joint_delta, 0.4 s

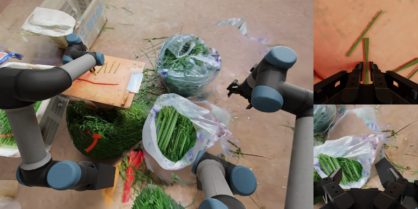R joints -204 -116 116 -89 -91 17, 329 -386 704, -2 -1 -100, -65 -76 2, 85. L joints -183 -48 83 -125 -90 -39, 712 478 408, 0 0 -100, 58 -82 0, 14. Camera -1 -30 1369, 42 2 -91, 3 -100 -1

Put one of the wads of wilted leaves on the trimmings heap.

L498478500521500498486
